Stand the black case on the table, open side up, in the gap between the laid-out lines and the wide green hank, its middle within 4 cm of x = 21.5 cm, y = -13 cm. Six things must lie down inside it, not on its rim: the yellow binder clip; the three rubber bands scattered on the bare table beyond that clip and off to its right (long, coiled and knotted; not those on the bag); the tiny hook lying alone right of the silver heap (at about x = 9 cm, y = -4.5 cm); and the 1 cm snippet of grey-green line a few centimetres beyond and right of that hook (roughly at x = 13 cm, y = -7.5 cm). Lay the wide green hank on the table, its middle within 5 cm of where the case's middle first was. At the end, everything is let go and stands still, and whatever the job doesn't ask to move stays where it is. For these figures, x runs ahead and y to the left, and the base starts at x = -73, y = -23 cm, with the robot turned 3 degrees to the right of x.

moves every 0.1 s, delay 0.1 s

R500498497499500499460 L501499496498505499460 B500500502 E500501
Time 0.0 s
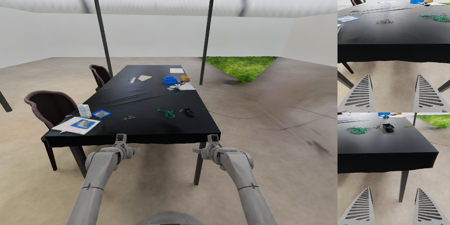C530 R555661412495564577600502504119e550603265 L436660411494563577600502506120e433602263 E500530

R500497494498501497460 L502497492497510498460
R500493487494497498460 L501492483494516499460
R498489481492492499465 L501489475490521501460
R502481476490489499476 L501484465487529506460
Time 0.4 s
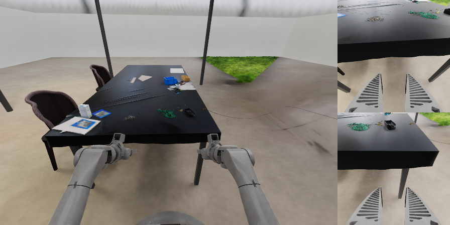C530 R555659408495568573600500507054e553603266 L440659405511568572599498488053e422598264 E500530

R501479469487486498500 L500480458485536508482
R506474463488483497500 L494477452484541513500
R507483479490491496500 L484483475492523511500
R511479467485487494500e610452535 L481478478493524511500
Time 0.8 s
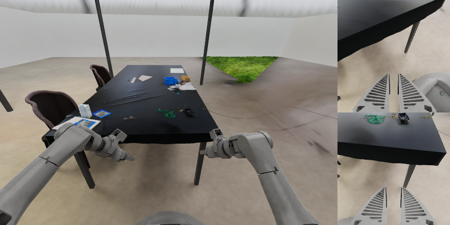C530 R553653399484577562597502523039e570601272 L446653386534583543580498441022e396575274 E500530

R514471451480482492500e620427544 L504478455489540515500
R521463438476478489500e624402550 L492465458492544520500
R530458428472476485500e618381554 L495460463497545521500
R542452422471476483500e604364555 L502459463499546520500e499431530
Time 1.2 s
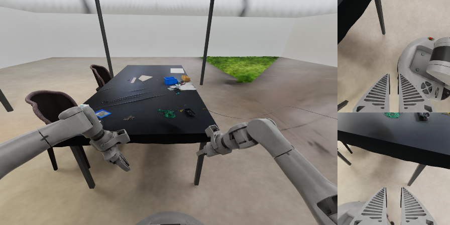C530 R544648391475584549591502542039e591590282 L447648364529595508536497407022e388551286 E500530

R556447421471479480500e586354551 L507463458502547521500e502424527
R566440431474483479500e563350544 L506457459507550522500e507417525
R560439438477485481500e541355536 L508455458508551514500e500426507
R551438439479485482500e524359530 L509456457507552507500e493438490
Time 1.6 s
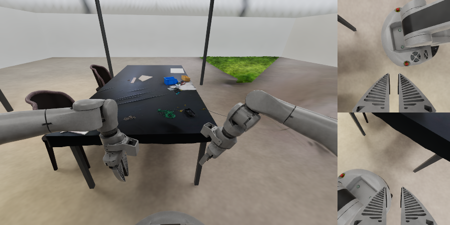C530 R546642371481596522575500566039e609561298 L450640344505600495478496402022e388530294 E500530

R545440447482487483500e513373523 L509462471506541501500e490457483
R540442454486488484500e504386518 L508472482504528499500
R532450469491491488500e500409511 L505485488503517499500
R522458486496494491500e497433506 L503492490501511500500
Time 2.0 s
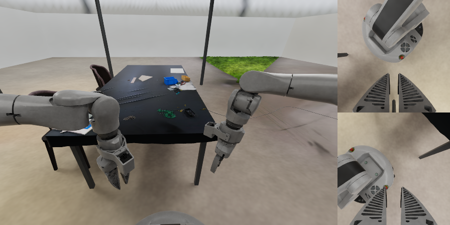C530 R555632354495600501564503577039e612534307 L454628331500600500433500426022e386514290 E500530

R507471505501497496500e496465503 L501497494500505500500e501490499
R498488507 L501498500e502492501
R499498502 L502496503
hold
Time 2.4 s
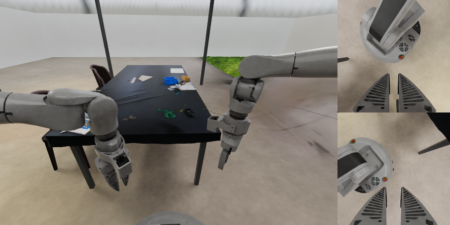C530 R558623352500600499561501579039e611519308 L454627330500600500428500430022e386511289 E500530

hold
hold
hold
hold
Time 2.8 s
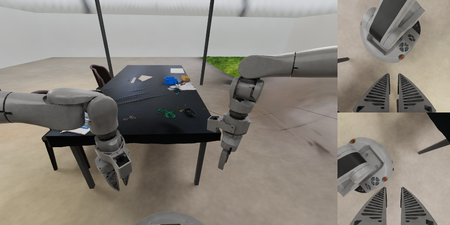C530 R558623352500600499561501579039e611519308 L454627329500600500428500431022e386511289 E500530

B505501500
B510501501
B515502501
B519502501
B521503501
B521503502
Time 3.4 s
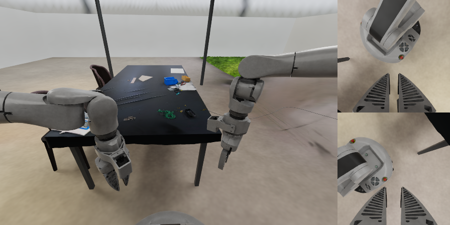C530 R558623353500600499561501579039e611519309 L454627330500600500428500431022e385511290 E500530

B522503502
B522503502
B522503502
B522504502
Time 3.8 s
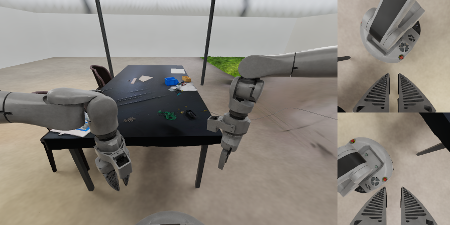C530 R560624353500600499560501580039e613520309 L456627329500600500428500430022e387512288 E500530

B522504502
B522504502
B522504501
B522503501
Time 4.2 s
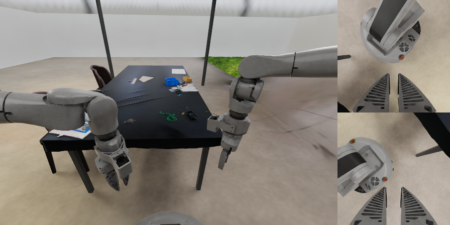C530 R559622355500600499561501579039e611518310 L455626331500600500428500431022e386510291 E500530

B522503502
B522503502
B522503502
B522504502
